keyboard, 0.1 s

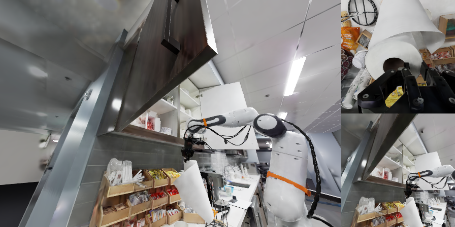R 132 18 899, -10 98 20, -80 4 -60, 25. Camera 483, -1 -40 92, 100 -4 0

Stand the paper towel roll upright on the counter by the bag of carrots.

> a3 f12 w2 q3 x25
